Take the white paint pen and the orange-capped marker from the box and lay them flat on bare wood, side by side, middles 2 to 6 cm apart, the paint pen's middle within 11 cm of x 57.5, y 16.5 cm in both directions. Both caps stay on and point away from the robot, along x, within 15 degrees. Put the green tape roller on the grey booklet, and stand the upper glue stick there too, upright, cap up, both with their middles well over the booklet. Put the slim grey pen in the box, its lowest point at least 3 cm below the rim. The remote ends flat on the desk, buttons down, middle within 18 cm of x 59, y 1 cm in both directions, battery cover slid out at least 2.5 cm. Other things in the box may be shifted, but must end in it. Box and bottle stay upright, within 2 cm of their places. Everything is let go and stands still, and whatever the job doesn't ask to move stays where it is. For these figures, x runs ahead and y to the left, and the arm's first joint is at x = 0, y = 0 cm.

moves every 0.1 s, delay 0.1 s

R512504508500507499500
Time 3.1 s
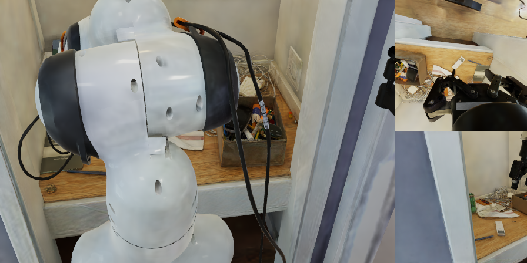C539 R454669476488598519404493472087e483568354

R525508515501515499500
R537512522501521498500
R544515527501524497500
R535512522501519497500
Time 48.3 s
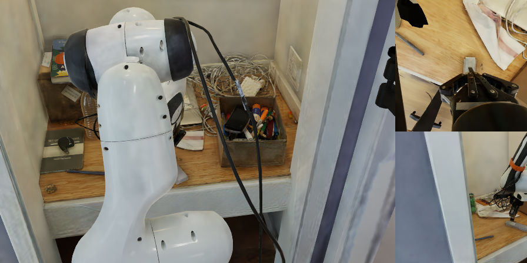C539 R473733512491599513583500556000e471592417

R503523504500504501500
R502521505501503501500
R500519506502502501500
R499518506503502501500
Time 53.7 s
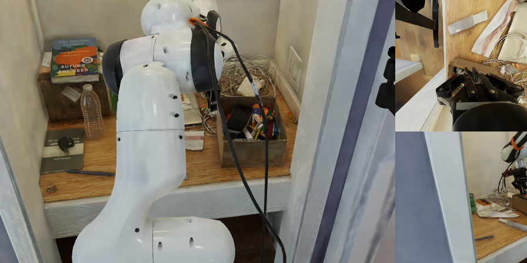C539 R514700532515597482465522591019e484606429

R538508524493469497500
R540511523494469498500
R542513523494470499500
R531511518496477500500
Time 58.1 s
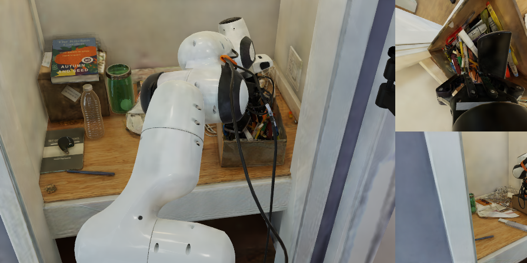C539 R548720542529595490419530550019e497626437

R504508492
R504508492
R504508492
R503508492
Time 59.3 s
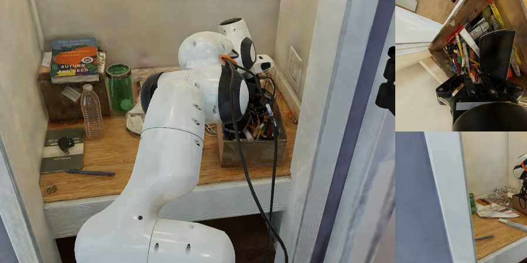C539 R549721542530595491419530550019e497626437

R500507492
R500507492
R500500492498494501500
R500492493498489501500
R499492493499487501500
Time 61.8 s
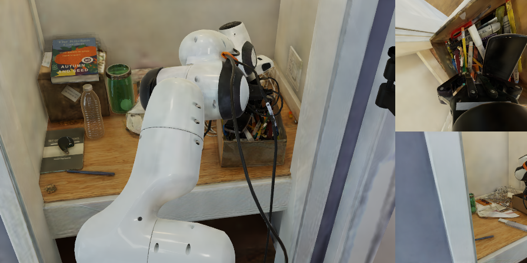C539 R550722543532595496412531536013e497623436

R500503490499501501487
R500503490499501501487
R500503490
R500503490
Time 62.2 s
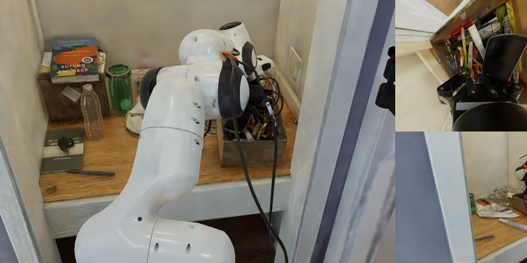C539 R550722543531595496412531536013e497622436

R500503490
R500503490
R500492487
R500480483
R493461478
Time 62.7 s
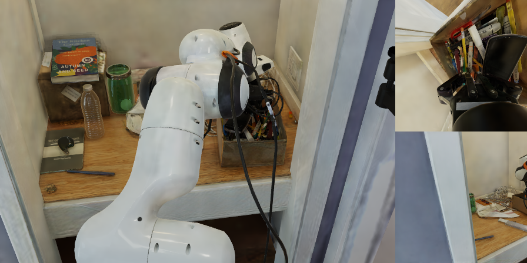C539 R550721542531595496412531536013e496620435

R486443476
R480434477
R475434475
R478453478497500501490
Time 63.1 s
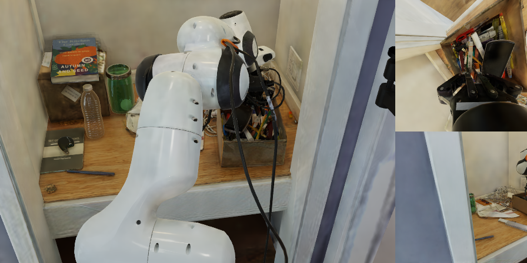C539 R547705539531595497412530536013e495611431

R484472481497501501490
R491487484
R496495487
R497495490
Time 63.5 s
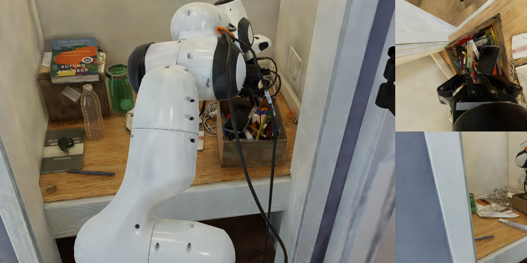C539 R545702536530595496411530536013e493606428

R497493492
R497491494
R497491495
R498494497
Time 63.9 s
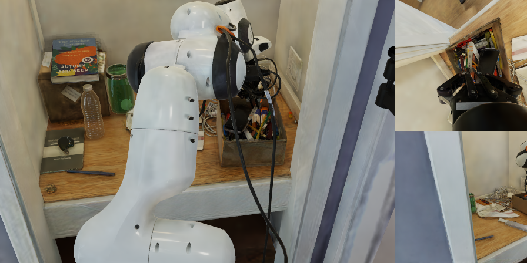C539 R544701535530595495411530535013e493605427

R499498498
hold
R501503500
R502502501
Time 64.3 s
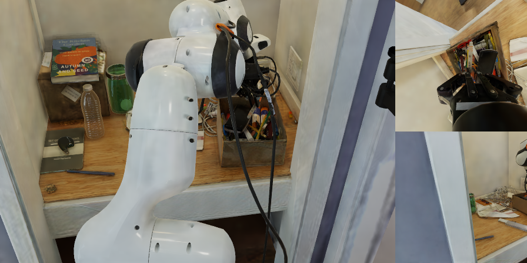C539 R544700534530595494411530535012e493603427

R502501502
R502500503
R501501503
R501501503
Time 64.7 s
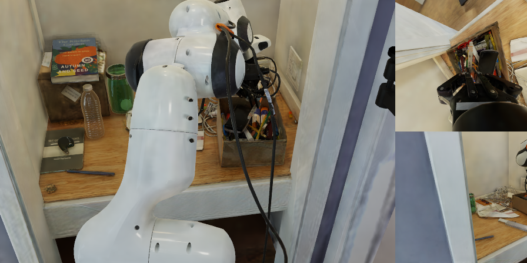C539 R544700534530595494412530536012e493603427

R500501503
R501501503
R501501503
R501501503
R501501503
R501501503
R501501503
R501501503
R486500500
R471500496
R472500495
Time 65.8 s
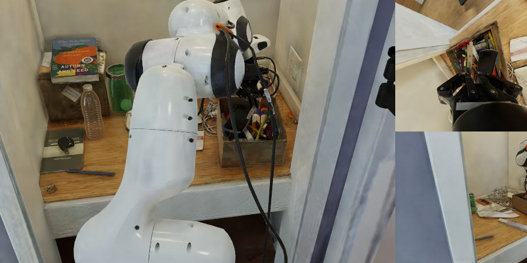C539 R540700535531595494412530536012e491603427

R465499489
R461498484
R456496479
R465494479
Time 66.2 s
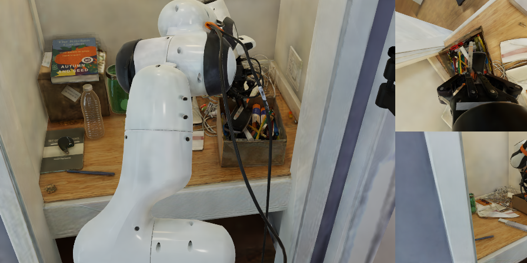C539 R529701535531595494412531536012e487602426

R463494477500499502490
R462495476500498502490
R457497475499498503490
R465497477499498503490
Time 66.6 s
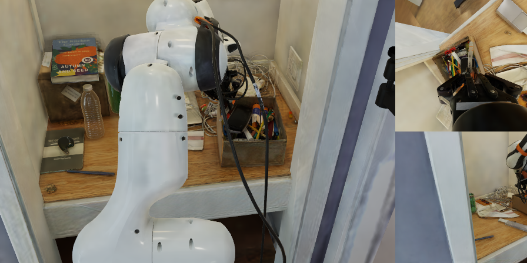C539 R520701532531595495411531535012e484599424

R462499477499497503490
R459501477500496504490
R454502475500496505490
R464500477499497504490
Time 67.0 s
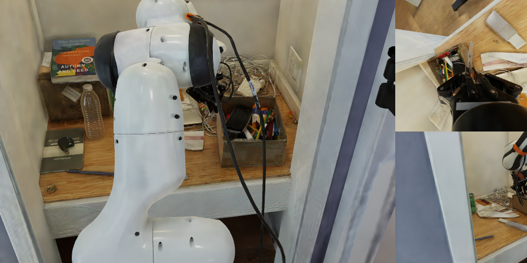C539 R508703530529596495410529532012e481596422

R463501476499496505490
R461502476499495506490
R455505475499494507490
R464503477499495506490
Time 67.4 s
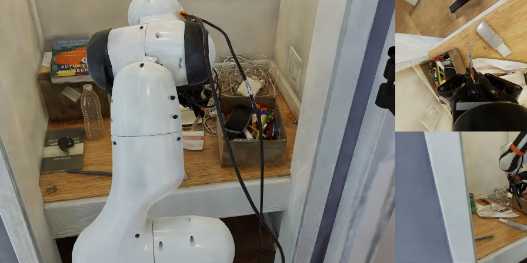C539 R496705526526596496407526526012e478593419

R462504477499494507490
R459506476499493508490
R454508475498492510490
R463505477498493509490
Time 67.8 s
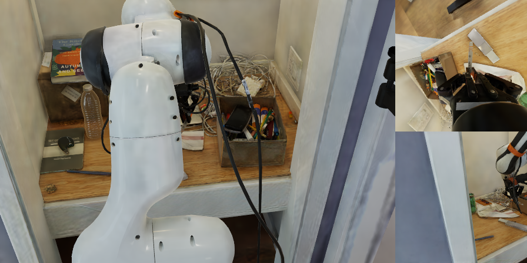C539 R487708524523597497405523521012e477592418

R462505477498492509490
R460505476498491510490
R454507475498489511490
R463504477498491509490
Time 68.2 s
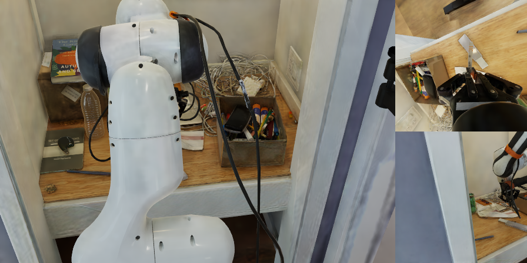C539 R476712521518598497403518514012e475592417

R462504477498491509490
R460505476498491510490
R455507475498490511490
R465504478498492509490
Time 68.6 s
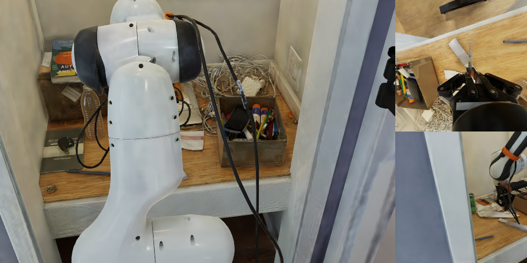C539 R464717517511599497401511505012e474591417

R465506478498492508490
R463509479498491509490
R459513478498491509490
R460521480498492509490
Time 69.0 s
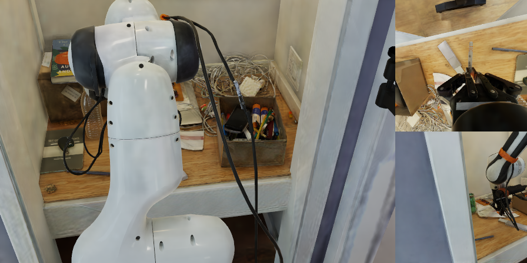C539 R453720513506600497400506498012e472592418

R462529483498493507490
R469531486498494506490
R475532489498496505490
R481529492499497505490
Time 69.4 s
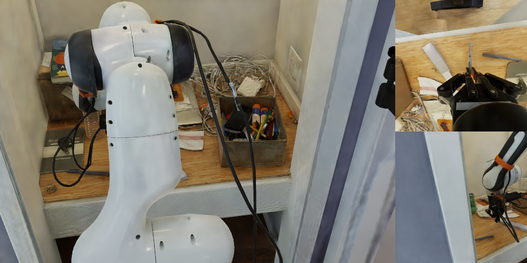C539 R446728510504600496400504493012e470595419

R486525494499499504490
R488520496499499504490
R489515497499500504490
R490508498499500503490
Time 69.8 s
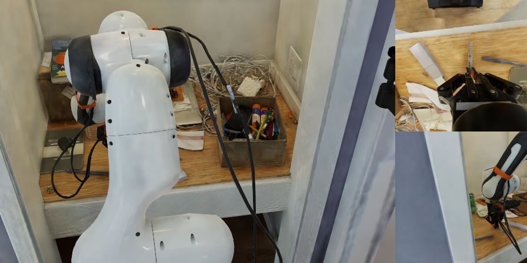C539 R444736509503600496400503492012e469598422

R491506499499500503490
R492505499499500503490
R493506499499500503490
R493509498499500503490
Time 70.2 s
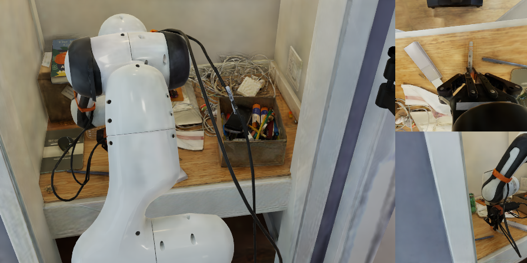C539 R443738509503600496400502492012e469599423

R493512498499500503490
R493513498499500503490
R493512498499500503490
R494510498499500503490
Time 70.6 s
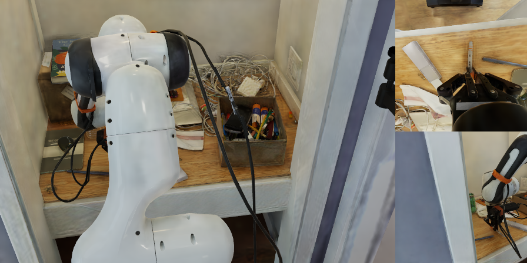C539 R443739509503600496400502492012e469600424

R494508498
R494507498
R494506498
R495505498
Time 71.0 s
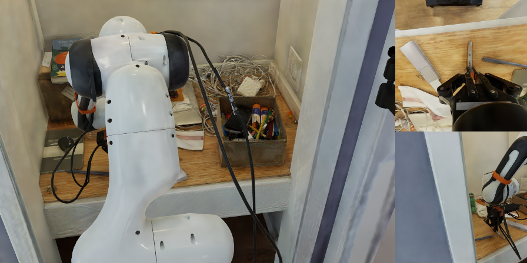C539 R442740509502600496400502492012e469600424

R495506497
R495505497
R495505497499500502514
R495505497499500502508
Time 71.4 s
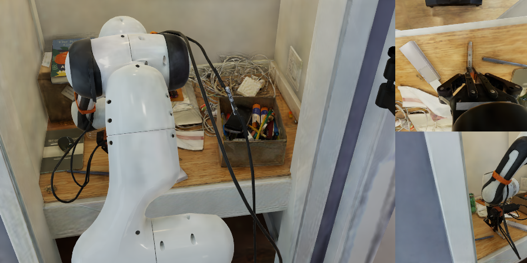C539 R442740509502600496400502492016e468601424

R495505497499500502508
R496503498
R497502499
R498502499
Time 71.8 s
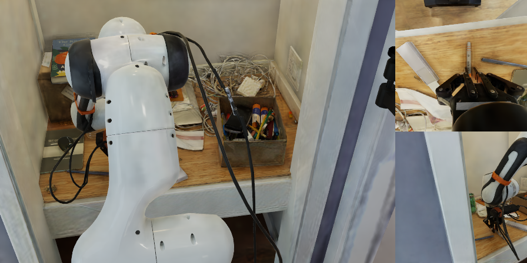C539 R441741509501600496400500493020e468601424

R499502499
hold
hold
hold
